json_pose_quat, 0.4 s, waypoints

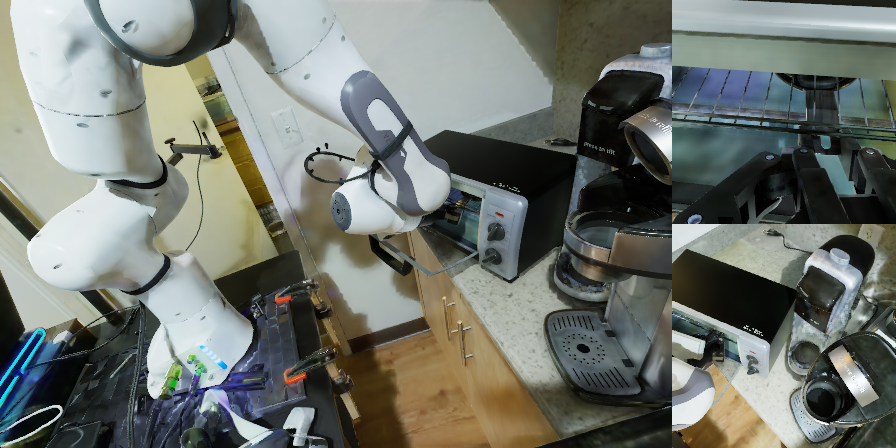R 598 87 121, 81 31 -51, 35 -94 -1, 24. Camera 273 -509 588, 6 84 -54, 93 -25 -28
{"arm": {"position": [0.598, 0.087, 0.121], "rotation": [0.093, -0.855, -0.152, -0.487], "gripper": 0.024}}

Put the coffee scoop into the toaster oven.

{"arm": {"position": [0.621, 0.091, 0.086], "rotation": [0.085, -0.866, -0.156, -0.468], "gripper": 0.000}}
